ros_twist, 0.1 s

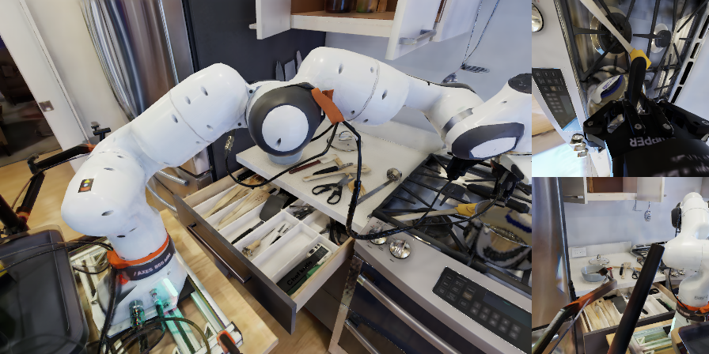R 745 -491 194, 41 -14 -90, 91 7 40, 27. Camera -36 -496 639, 52 63 -58, 76 -65 -2

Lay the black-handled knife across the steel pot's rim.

twist: {linear: {x: 0.001, y: 0.007, z: -0.011}, angular: {x: 0.00, y: 0.00, z: 0.00}}
gripper: {position: 0.000}
